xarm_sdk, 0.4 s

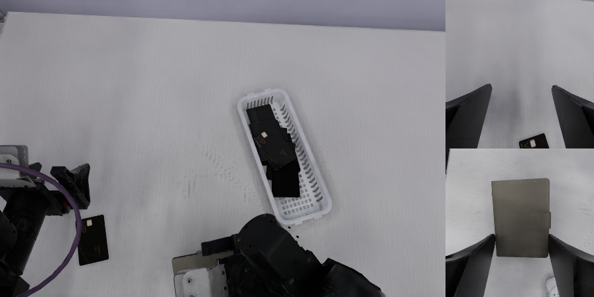R 196 1 82, 3 69 -72, 95 20 23, 75. L 355 293 103, 96 -2 -26, 1 -99 13, 86. Camera 138 0 752, 38 2 -92, 5 -100 0
right.set_servo_cartesian([196.0, 1.2, 82.4, 162.1, -40.8, 114.0])
right.set_gripper_position(737)
left.set_servo_cartesian([355.2, 293.1, 103.5, 154.2, -73.1, 25.4])
left.set_gripper_position(850)

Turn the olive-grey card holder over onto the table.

right.set_servo_cartesian([238.8, 7.6, 101.7, 135.0, -37.5, 138.7])
right.set_gripper_position(617)
left.set_servo_cartesian([349.9, 257.8, 111.0, 131.5, -54.9, 34.2])
